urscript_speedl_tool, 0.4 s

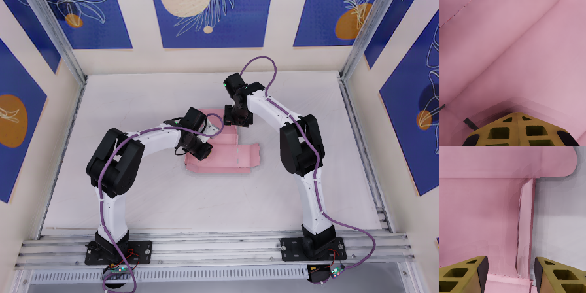R 50 896 633, -16 96 24, 99 16 -1, 39. L -57 939 531, 37 91 20, 72 -15 -68, 0. Camera 955, 0 86 51, 100 0 0

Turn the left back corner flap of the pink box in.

speedl(in_tool([0.029, -0.001, 0.017, -0.23, 0.07, -0.06]), a=5) # right
rq_move(163) # right
speedl(in_tool([0.001, 0.001, 0.000, 0.00, 0.00, 0.00]), a=5) # left
rq_move(255) # left
